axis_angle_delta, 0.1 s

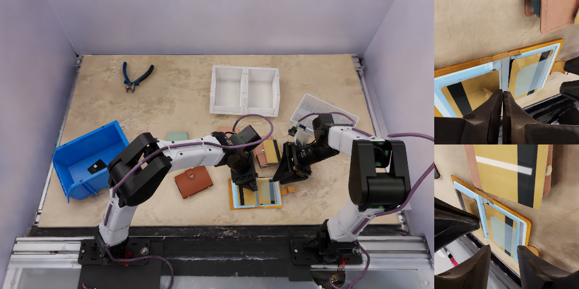R 218 -188 41, -3 69 -72, 1 -72 -69, 30. L 196 -106 29, 3 -43 -90, 6 -90 44, 0. Camera -162 10 959, 48 0 -88, 0 -100 0

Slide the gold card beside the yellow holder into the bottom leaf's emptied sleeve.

right gripper: 3.0
left position: 0.0 -0.1 0.3; rotation: -0.93 0.22 -0.31 0.6
